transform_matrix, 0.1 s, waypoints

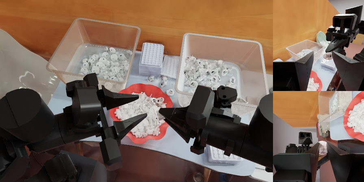R 174 60 294, 23 93 -30, -4 -30 -95, 15. L 164 119 318, 57 -82 -10, -81 -58 6, 41. Camera 27 82 636, 48 13 -87, 26 -97 -1
right matrix: 0.973 -0.044 0.226 0.174 -0.229 -0.302 0.926 0.060 0.027 -0.952 -0.304 0.294; gripper: 0.015
left matrix: 0.112 -0.814 0.570 0.164 -0.048 -0.577 -0.815 0.119 0.993 0.064 -0.103 0.318; gripper: 0.041

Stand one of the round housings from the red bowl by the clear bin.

right matrix: 0.974 -0.047 0.221 0.174 -0.225 -0.305 0.925 0.060 0.024 -0.951 -0.308 0.294; gripper: 0.013
left matrix: 0.015 -0.872 0.490 0.154 -0.090 -0.489 -0.868 0.097 0.996 -0.030 -0.086 0.295
